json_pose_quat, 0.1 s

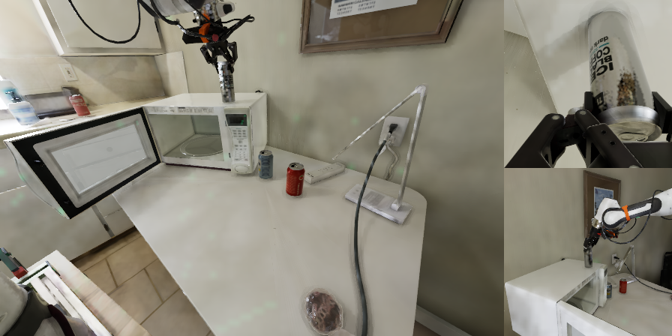R 772 126 434, 45 7 -89, -16 99 0, 57. Camera 92 -363 456, 75 43 -50, 47 -88 -5
{"arm": {"position": [0.772, 0.126, 0.434], "rotation": [0.236, -0.077, 0.968, 0.018], "gripper": 0.057}}

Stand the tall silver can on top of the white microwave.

{"arm": {"position": [0.772, 0.125, 0.431], "rotation": [0.233, -0.077, 0.969, 0.019], "gripper": 0.056}}
